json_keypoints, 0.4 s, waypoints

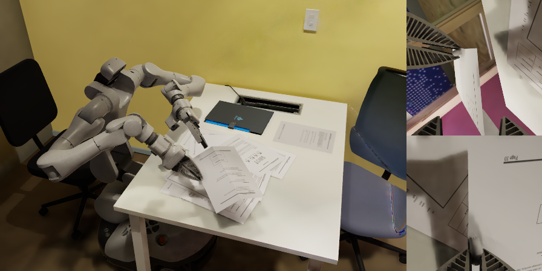R 505 -278 153, 70 17 -69, 59 39 70, 8. L 461 -126 208, 70 -65 -29, 22 59 -78, 54. Camera 932 -1404 1175, -28 78 -56, 94 34 0
{"right": {"points": [421.2, -298.7, 235.8, 497.2, -283.3, 143.3, 513.7, -272.4, 162.7]}, "left": {"points": [377.5, -47.5, 242.5, 469.7, -104.2, 179.0, 453.2, -147.4, 236.3]}}

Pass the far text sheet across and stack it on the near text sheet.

{"right": {"points": [420.9, -298.5, 235.7, 499.4, -281.6, 145.9, 511.2, -273.8, 160.0]}, "left": {"points": [415.4, -73.8, 222.9, 503.8, -133.6, 156.8, 492.1, -172.9, 217.4]}}
